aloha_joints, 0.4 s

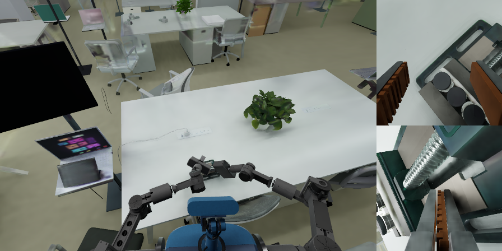R joints 8 63 -78 -88 -37 -109, 515 -100 40, 32 63 -71, -32 -63 -71, 0. L joints -18 108 -52 -50 65 -47, 543 -22 111, 63 -20 -75, -47 -87 -17, 43. Camera -41 78 1137, 67 -2 -75, -3 -100 0
[-0.317, 1.889, -0.906, -0.866, 1.134, -0.816, 0.63, 0.139, 1.102, -1.360, -1.543, -0.644, -1.900, 0.00]

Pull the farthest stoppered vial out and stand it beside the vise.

[-0.303, 1.959, -0.763, -0.924, 1.130, -0.995, 0.62, 0.139, 1.102, -1.360, -1.543, -0.644, -1.900, 0.00]
